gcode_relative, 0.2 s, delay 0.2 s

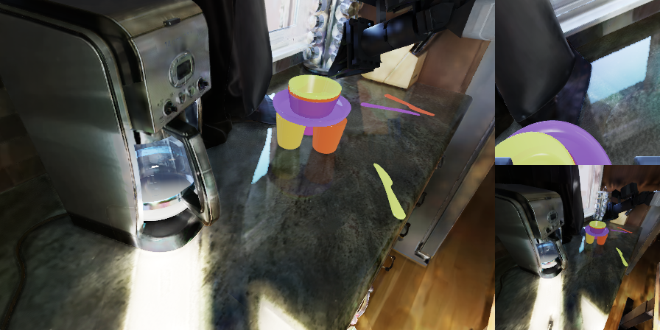R 564 -100 168, 85 -16 -50, -32 -92 -24, 26. Camera 271 548 411, 52 -60 -60, -75 -66 2

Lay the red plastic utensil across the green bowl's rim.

G91 G1 X-12.0 Y-23.4 Z-3.5 A-2.4 B-0.8 C4.1 S45.5
